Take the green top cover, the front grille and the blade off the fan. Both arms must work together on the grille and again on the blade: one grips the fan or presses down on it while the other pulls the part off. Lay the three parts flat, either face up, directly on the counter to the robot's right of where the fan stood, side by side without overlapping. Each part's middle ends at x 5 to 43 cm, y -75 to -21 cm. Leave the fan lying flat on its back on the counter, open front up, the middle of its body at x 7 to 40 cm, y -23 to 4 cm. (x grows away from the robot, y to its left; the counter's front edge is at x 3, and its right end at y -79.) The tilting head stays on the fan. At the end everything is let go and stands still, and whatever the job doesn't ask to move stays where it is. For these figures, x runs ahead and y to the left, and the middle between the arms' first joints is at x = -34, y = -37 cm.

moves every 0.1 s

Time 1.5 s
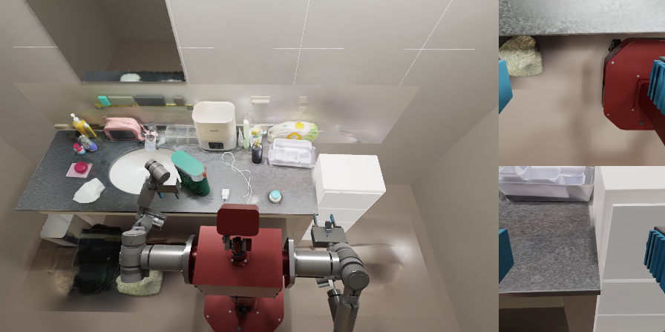C558 R588809371503537593600501497075e579772236 L397807395499600501600501497074e379778357

L505500502503503504500
R498502500 L513500504506507508500
R498502500 L512500504506507507500
R498501500 L512500504506507507494e494495503
R498501500 L514501504507508509494e493493505
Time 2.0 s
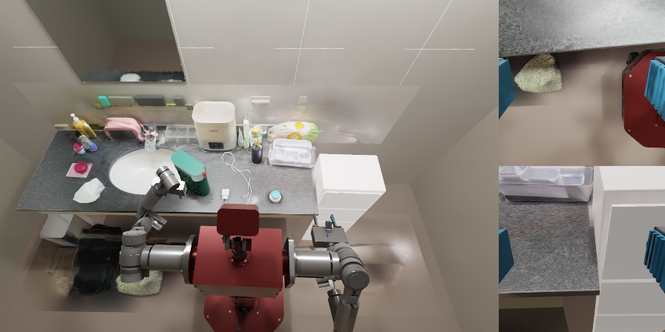C558 R589809371503537593600501496075e579772236 L401807396488599511599513490071e380778357

L511501502505507508500
L511500503505507508500
L514500505507508509500
L512500504506506507500e501494506
L512500503505507508494e502493507
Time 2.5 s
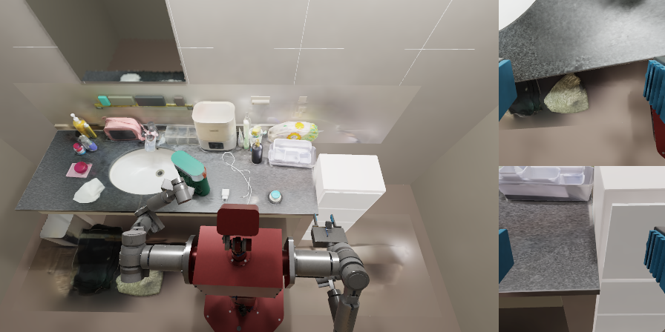C558 R589809371503537593600501497075e579772236 L407807398475593527593531479068e381776360

L513500504506508510494
L511500504506507507500
L511500504506507507500
L514500504507507509500
L513500503505506508500e522513495
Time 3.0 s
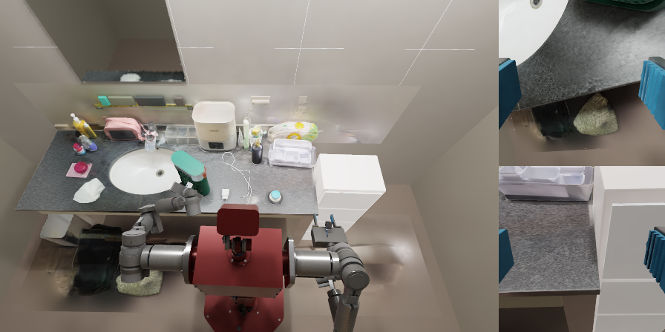C558 R589809371503537593600501497075e579772236 L413807401466584543583548473064e387777361

L512499504505507508494e532528482
L514500504507508509494
L512501502506505506500
L512500503506506507500
L515500504507508509500e530526466
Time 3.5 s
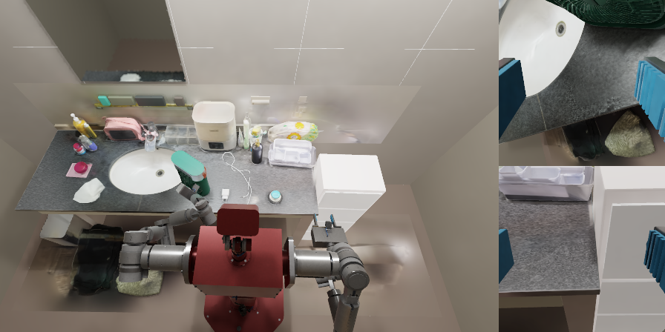C558 R588809371503537593600501497075e579772236 L417806403460573556572563470059e399789350

L513501502505505507500
L512499503506505507493
L514497505508508509493e519518465
L511498502506506507500e514513472
L510497502505506507500
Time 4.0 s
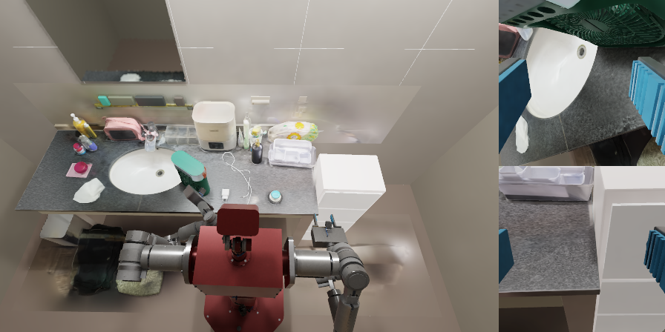C558 R588809371503537593600501497075e579772236 L424805404457557570557577472053e409798333

L512494504507508510500
L510496503505506507500e509508475
L511495503506506508495e506507476
L513492504509509511495
L515492504509510512500
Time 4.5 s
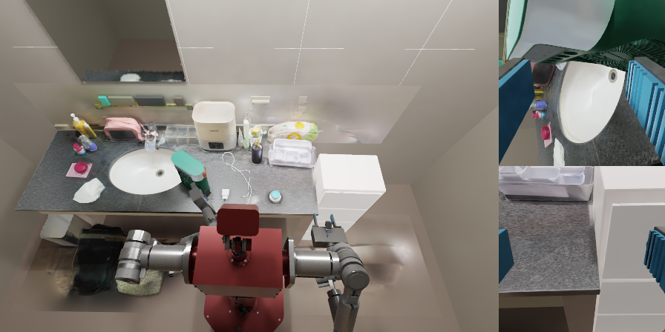C558 R588809371503537593600501497075e579772236 L430801406460538583538590478050e409802322

L515491504509510512500e496506477
L514491504509510512495e494505480
L514491504509510512495
L515491504509510512500
L515490505509510513500e488502491
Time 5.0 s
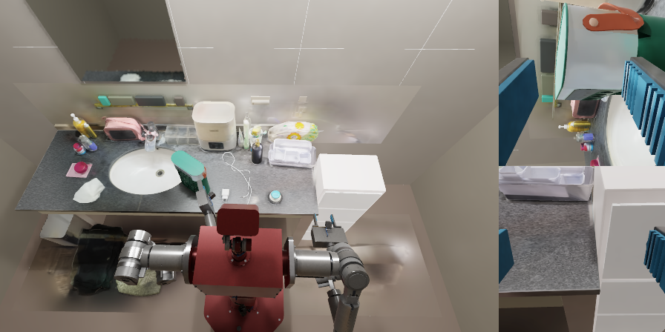C558 R588809371503537593600501497075e579772236 L437795408471513595514599491046e403804315

L515491505509510513495e488501492
L514491504509509512495
L508495502505505507500
L503499501
L502501501
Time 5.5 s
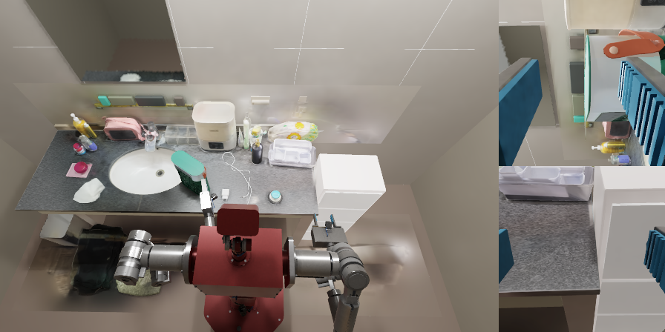C558 R588809371503537593600501497075e579772236 L440793409479500598500600500042e397804314

hold
Le503501496
Le503501496
hold
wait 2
L497500503e500500496
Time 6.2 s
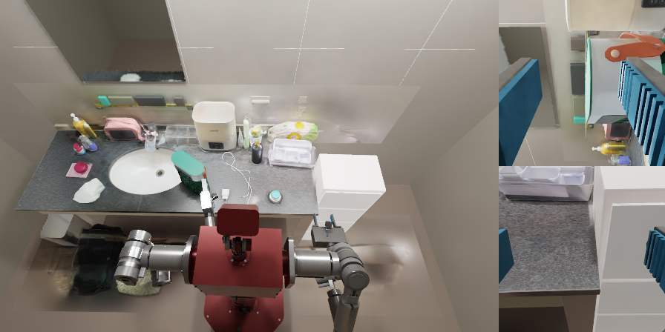C558 R588809371503537593600501497075e579772236 L441792409480500598500600500041e398804313

L490501511e499501491
L481502519500500499500e499501486
L474502521e498501482
L473502517e499501484
L481503510500499501500e500500489
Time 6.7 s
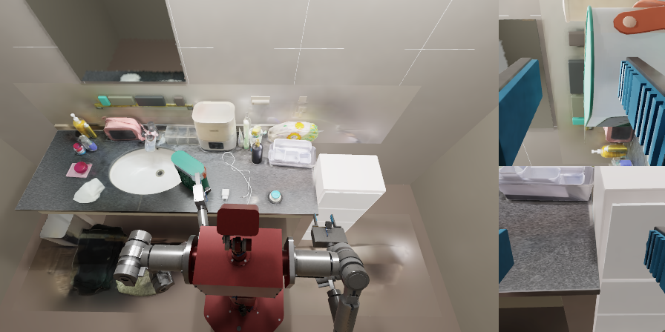C558 R588809371503537593600501497075e579772236 L431793419480500598500600500041e397805306

L492501504e501500496
hold
hold
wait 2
L500500501499500500495
L499500502499500499495
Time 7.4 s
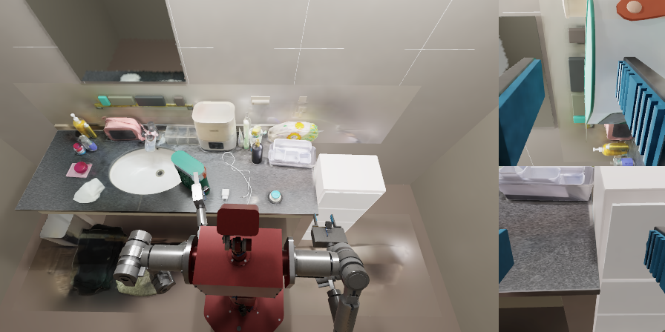C558 R588809371503537593600501497075e579772236 L430793419479500598500600500038e397805305

L499500503500500499490
L499500503500500500491
L499500503500500500490
L500500503500500500492
L500497502500499500491e506500497
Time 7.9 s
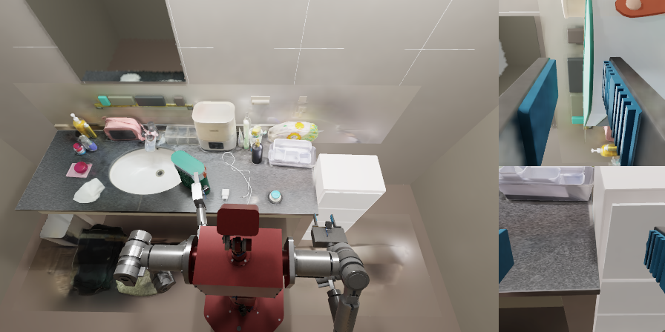C558 R588809371503537593600501497075e579772236 L429793420479500598500600500024e397805306

L499493501500499500492e507500497
L499492501500500500492
L500493502500500500494
L499495504499500500495
L499496505
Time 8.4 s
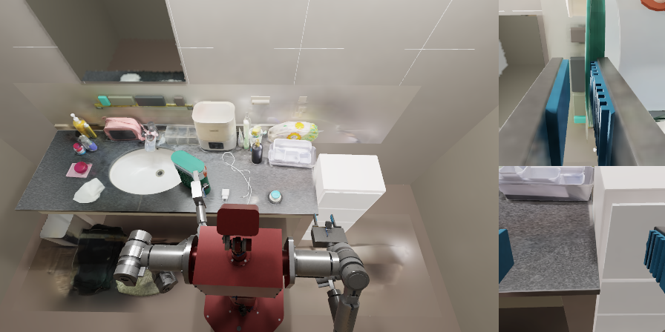C558 R588809371503537593600501497075e579772236 L429790422479500598500600500010e399805306

L499498504
L499499504
L499499502500500500491
L500500500500500500491
hold
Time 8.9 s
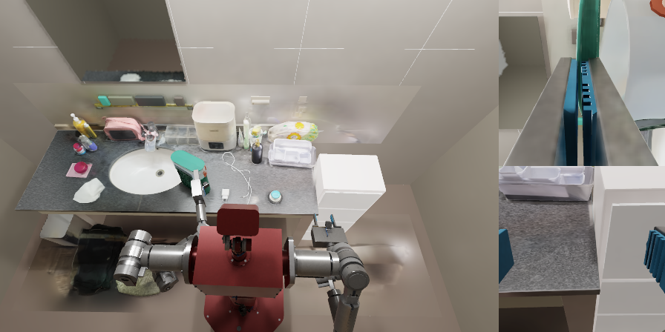C558 R588809371503537593600501497075e579772236 L429789423479500598501600500002e399805307

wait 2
L500493500
L500486500
L512481500500505500499
L524478501500511500499
L528477501500513500499
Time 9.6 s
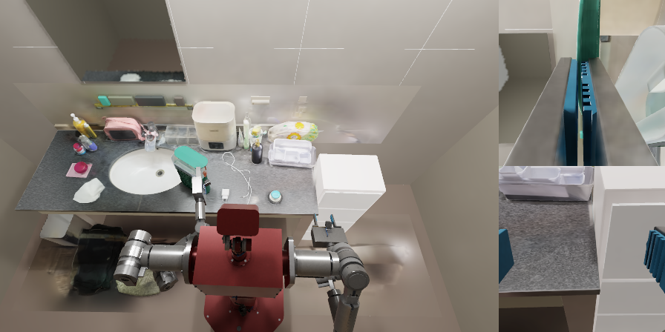C558 R588809371503537593600501497075e579772236 L434782423486501599500600499002e400805308

L528476500500512500499e505500501
L528476500500512499499e508500501
L528477500500512499499
L516487500500507500499
L503497500
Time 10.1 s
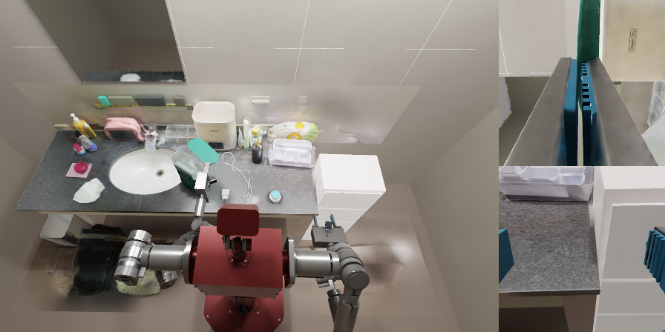C558 R588809371503537593600501497075e579772236 L447770423507501600500600499002e402804311

hold
hold
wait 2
L504503500500501501499e501500499
L516514501498505503499e501500497
L531527500495511506499e502500495
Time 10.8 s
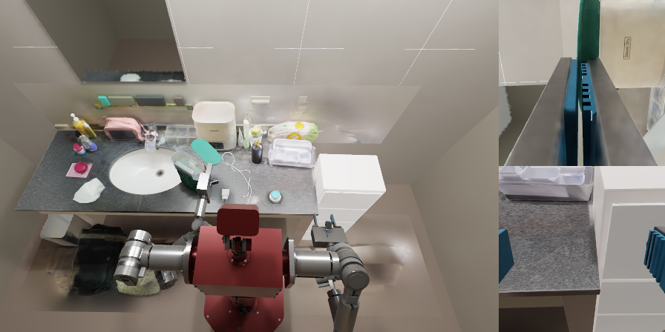C558 R588809371503537593600501497075e579772236 L452774423512503599496600498002e402804310

L544539497493516509499e502501492
L553549492492519510499e503500490
L559556486491522509499e503500489
L561557478492524506499e503500487
L559555470494524503499e503500485
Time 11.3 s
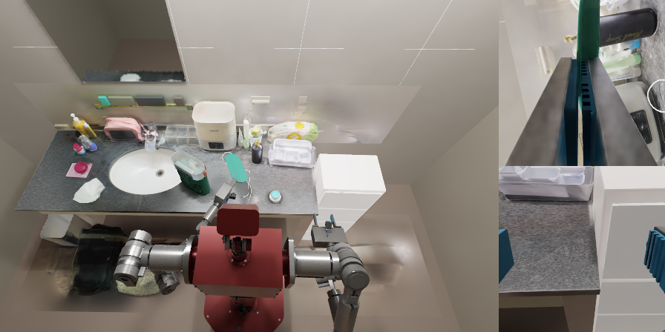C558 R588809371503537593600501497075e579772236 L482803414549520585476597490002e403805304

L555550464495523500499e503500484
L546543462496520496499e503499485
L537534463498517493499e503499485
L527527468500512492499e503499485
L518519473500507490499e504498486
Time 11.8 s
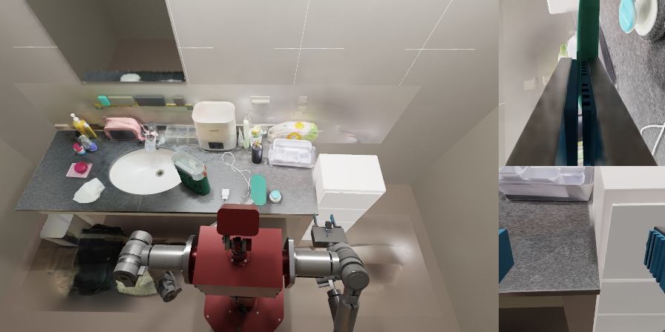C558 R588809371503537593600501497075e579772236 L503822394575517564482598494002e404804296

L509514479501504491499e503498488
L502512486501501493499e502498490
L497508491501498494499e501499492
L495506494500498495499e500499494
L497504497499498496499e500499497
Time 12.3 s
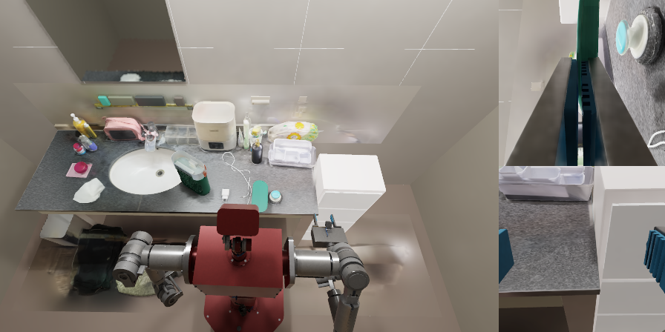C558 R588809371503537593600501497075e579772236 L502827389576508564494600495002e405803291

Le501500499
hold
hold
hold
hold
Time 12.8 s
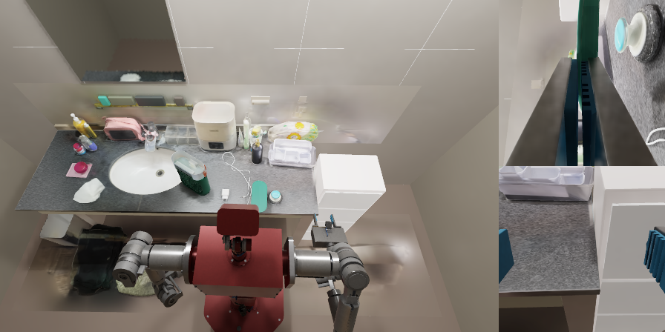C558 R588809371503537593600501497075e579772236 L502828388576507565494600495002e405803291

hold
L501503500e499500503
L503512500e502501506
L506524500e507501509
L506533501499500501499e511501513
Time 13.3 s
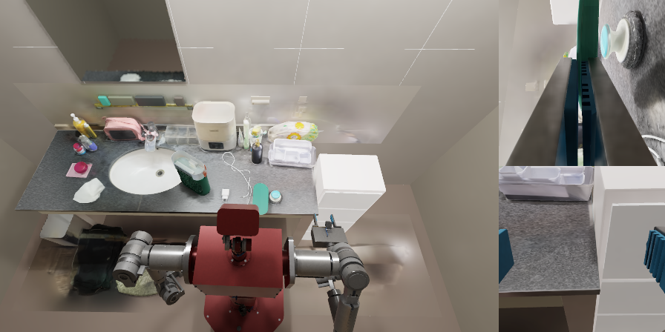C558 R588809371503537593600501497075e579772236 L504836387576508565494600494002e407804293

L505535502498499502499e512500514
L502538501498497502499e512500515
L499535502499496501499e512499515
L497531501498497501499e511499514
L496523501498497502499e508499510
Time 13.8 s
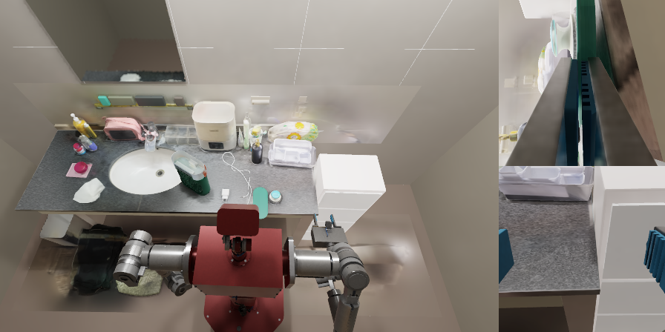C558 R588809371503537593600501497075e579772236 L504853388572512568491599493002e413803300

L497514501e505499506
L499505500e503500503
hold
hold
hold
hold
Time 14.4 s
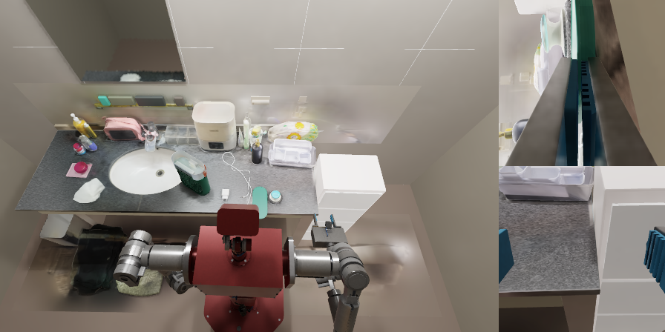C558 R588809371503537593600501497075e579772236 L504855389571512569491599492002e414803302

L500501500500500500517
L500501500500500500517
L500499500500500500506
hold
hold
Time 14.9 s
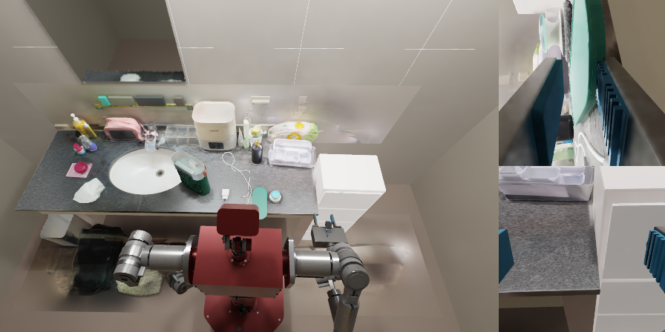C558 R588809371503537593600501497075e579772236 L504855389571513569491599491017e414803301

hold
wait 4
L497498497500500500514
L493495494500500500514
L492477492500500500522
L493460491500500500518
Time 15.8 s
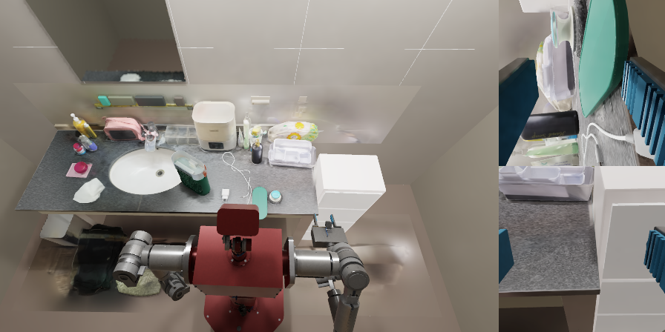C558 R588809371503537593600501497075e579772236 L501848387571513569491599491048e411803294

L487457506494498506505
L483460521487497511500
L480460526486497512500
L478458528487497512500
L476460527487496512500
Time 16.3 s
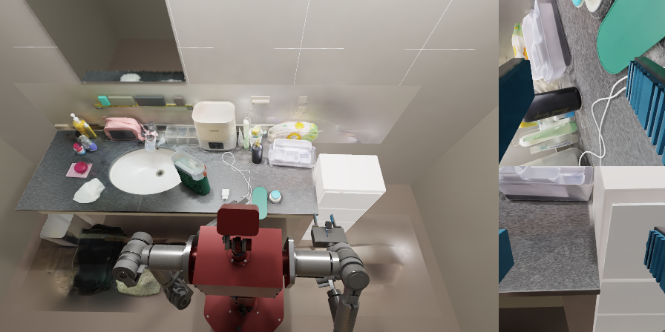C558 R588809371503537593600501497075e579772236 L491826398562542567471591469050e420800289

L475460528487496512500
L472459529487497511500e510501568
L471460528488497511500e497498582
L468461528489498512500
L465462528489498511500
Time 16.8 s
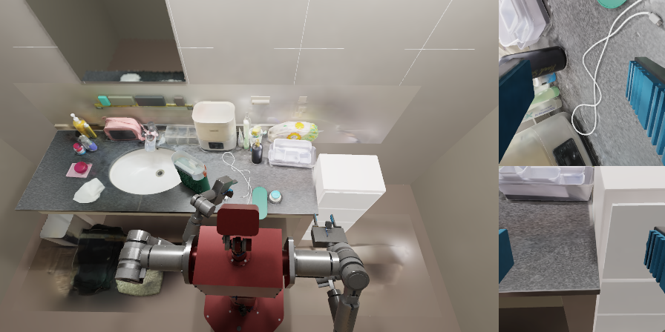C558 R588809371503537593600501497075e579772236 L475806413545569556455572447050e427795324

L463462526490497510500e492469577
L461465524490497510500e487463570
L457467522490498510500
L456467520490497510500
L470478512493498507500
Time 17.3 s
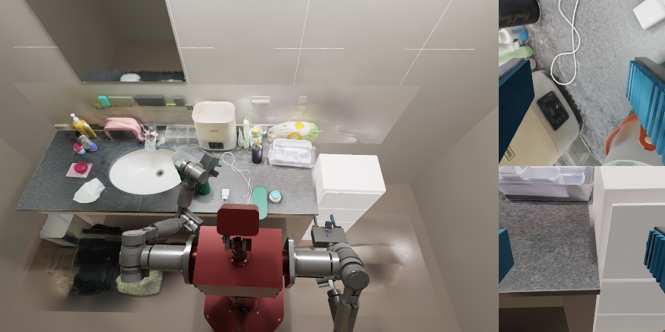C558 R588809371503537593600501497075e579772236 L455789426528585544447552433050e424777357

L485488505497499503500e476485521
L488493503497499502500e472490517
L487493503498500503500
L488493503498500502500
L488493503498500502500e482488511
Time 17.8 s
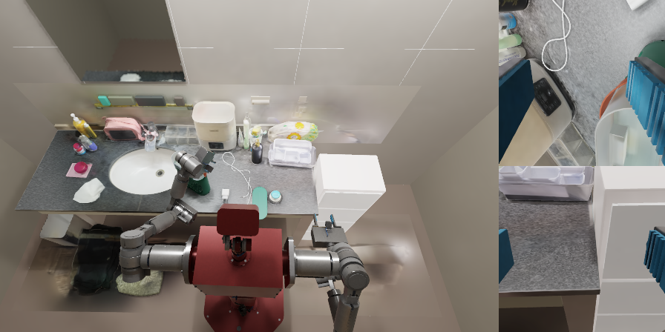C558 R588809371503537593600501497075e579772236 L448785427524589540445546430050e416770365

L488492503498499502500e479487512
L487493504497499503500
L492496502
L493495501499500501500
L490493501498500502500e486489507
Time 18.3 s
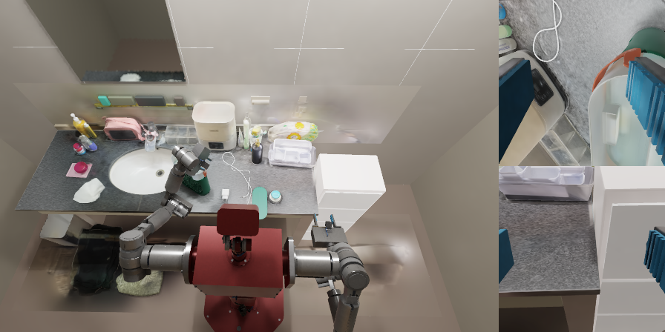C558 R588809371503537593600501497075e579772236 L443782429520591536444541428050e410764369

L488492502498499502500e484486509
L487493502498500503500
L488493502498500503500
L488493502498499502500
L488493501497499502500
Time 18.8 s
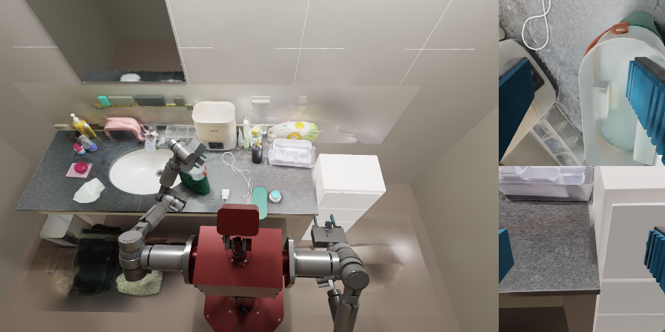C558 R588809371503537593600501497075e579772236 L436778430515593533443535426050e405757373

L488493501497500502500
L492495501e490491504
L476485500496499504500e485478508
L457474500492498508500
L453468499492497508500
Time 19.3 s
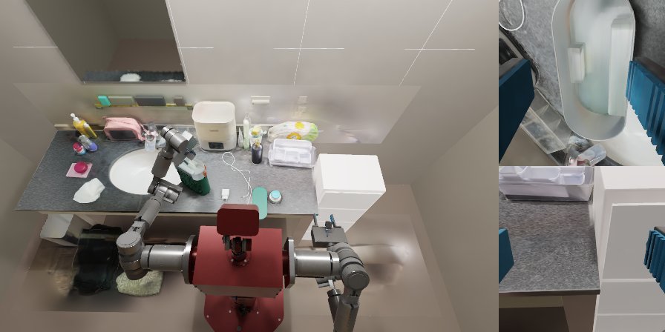C558 R588809371503537593600501497075e579772236 L422770430505597524442522422050e400746377

L453467497492497508500
L474481499495499504500
L495494500
hold
hold
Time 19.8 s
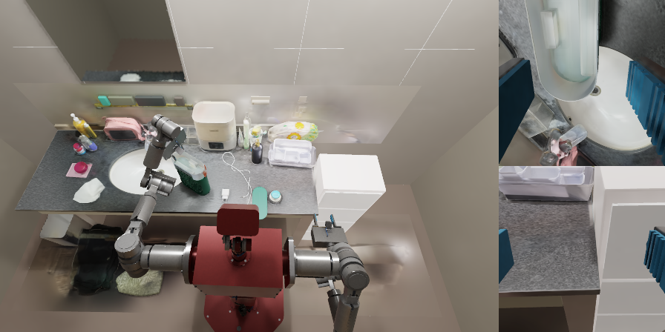C558 R588809371503537593600501497075e579772236 L412763430500598518442514420050e396737378

hold
L501512503499499501500e501506499
L502541508496498502500e502520498
L502573510493498503500e504534495
L499590507492498504500e504541492
L497585501493499505500e504538490
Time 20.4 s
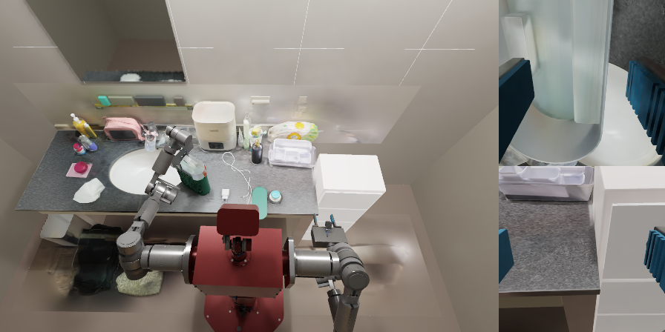C558 R588809371503537593600501497075e579772236 L412794434494599508444504417050e397748376

L498556498496500504500e503525493
L499523498e501510497
L500504500
hold
hold
hold
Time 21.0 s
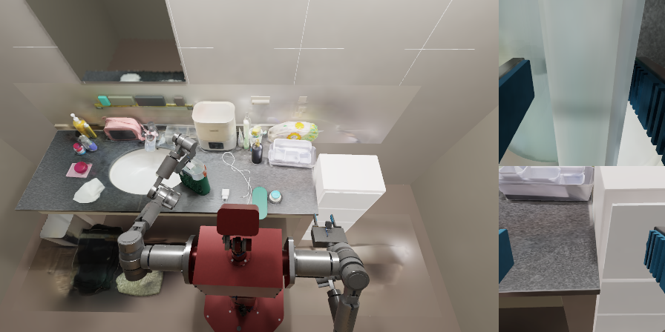C558 R588809371503537593600501497075e579772236 L412805433491599506444500417050e398754375

R500500500500500500460 L500500500500500500460
R500500500500500500460 L500500500500500500460
R500500500500500500469 L500500500500500500473
R500500500500500500481 L500500500500500500477
R500500500500500500493 L500500500500500500476
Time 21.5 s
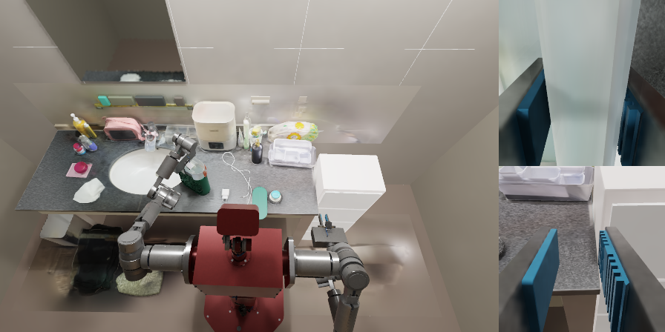C558 R588809371503537593600501497022e579772236 L412805433491599506444500417025e398754375

L500500500500500500476
hold
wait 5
L500489500
L500478500
L505472500504498493490
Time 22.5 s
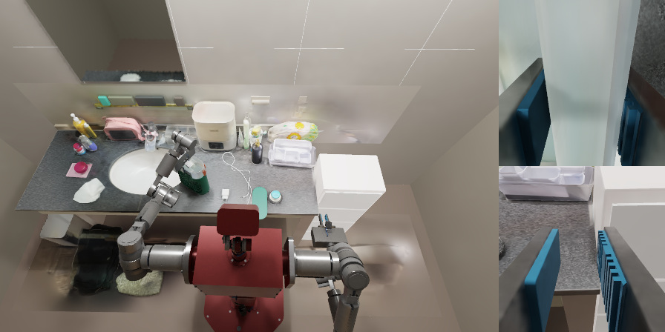C558 R588809371503537593600501497021e579772236 L413799433493600506445501417025e398752375

L511471499507495486490
L515474497508494484490
L517477496508494484490
L519479496508495484490
L521480495508495484490
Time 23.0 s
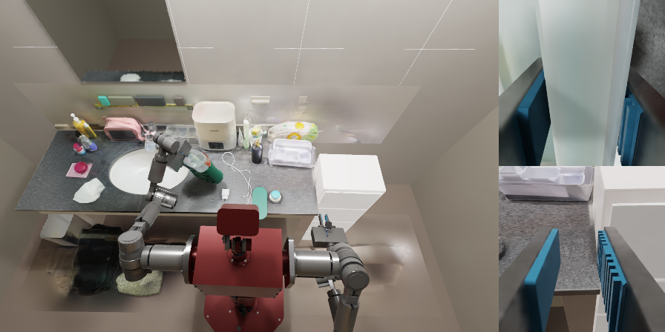C558 R588809371503537593600501497021e579772236 L421786431521596521458528413024e396759372

L524480495508494484490
L524480495508494484490
L525480495508495484490
L527481494508495484490
L516489497505497491490
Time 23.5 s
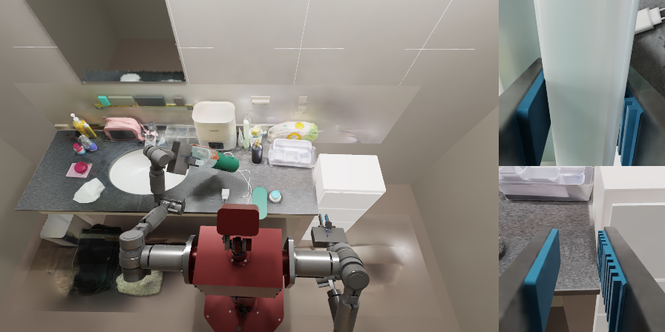C558 R588809371503537593600501497021e579772236 L434776427544582536478549415025e402767368

L504498500
hold
hold
hold
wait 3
L503502499499500498490e500501499
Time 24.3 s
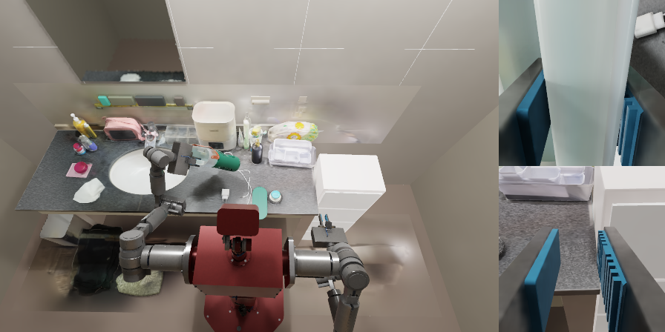C558 R588809371503537593600501497021e579772236 L435776427545581537480550415025e403769367

L512510498496499494490e501508495
L524520495493498488490e502517488
L536528490490496482490e503526481
L544533485485494477490e503532474
L549534479481492473490e504535468
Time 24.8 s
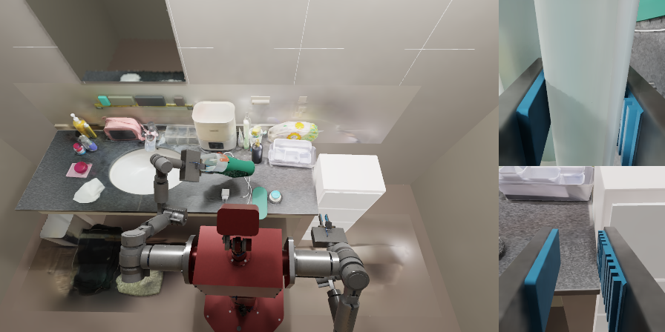C558 R588809371503537593600501497021e579772236 L452789422566570526502533406025e404780357

L551532475477489469490e505537461
L550528472472487466490e506536455
L545524471467484464490e506534448
L536519474465482464490e506530445
L525517478463481464490e506525441
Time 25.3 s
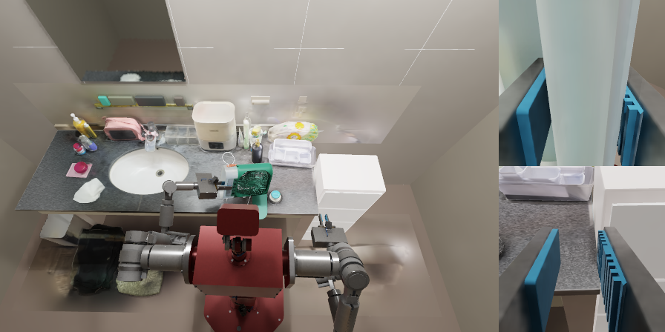C558 R588809371503537593600501497021e579772236 L475802407593531521532462413025e406797331

L514517482460479464490e506520440
L503518487460479467490e505514441
L493522489463480470490e505508445
L486524492466480473490e505504449
L483526493469482476490e504500456
